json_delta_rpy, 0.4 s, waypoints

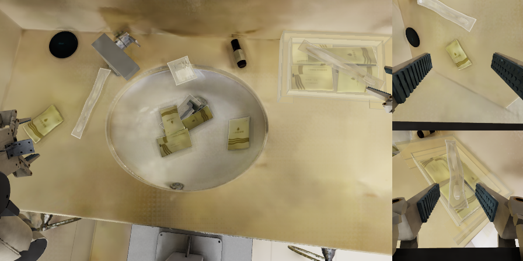R 576 -454 97, 55 55 -63, 79 -58 19, 52. L 374 316 141, 41 19 -89, -88 -16 -44, 76. Camera 280 -126 743, 22 11 -97, 10 -99 -9

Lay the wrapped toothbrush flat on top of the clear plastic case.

{"right": {"position": {"x": -53.5, "y": -19.0, "z": 41.3}, "rotation": {"roll": -0.1, "pitch": 0.0, "yaw": 3.0}, "grip": 0.69}, "left": {"position": {"x": 0.0, "y": -0.1, "z": 0.0}}}
